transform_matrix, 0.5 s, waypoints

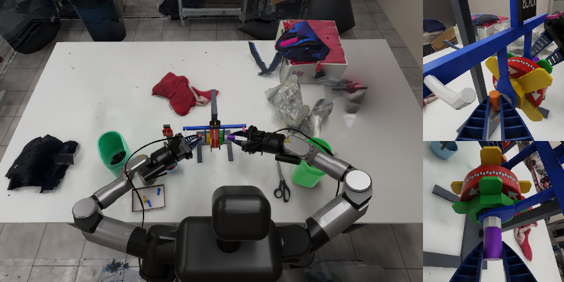R 490 -55 149, 41 82 -40, 67 3 74, 22. L 478 105 166, 61 -78 -12, -79 -61 -5, 12. Camera -125 43 1157, 51 0 -86, -1 -100 -1
right matrix: -0.621 0.669 0.408 0.490 0.571 0.030 0.821 -0.055 0.537 0.743 -0.400 0.149; gripper: 0.022
left matrix: 0.033 -0.793 0.608 0.478 -0.130 -0.606 -0.785 0.105 0.991 -0.053 -0.123 0.166; gripper: 0.012

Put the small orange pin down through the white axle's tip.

right matrix: -0.622 0.667 0.409 0.491 0.571 0.029 0.821 -0.055 0.536 0.744 -0.399 0.149; gripper: 0.036
left matrix: 0.032 -0.794 0.608 0.478 -0.133 -0.606 -0.784 0.105 0.991 -0.055 -0.125 0.164; gripper: 0.024
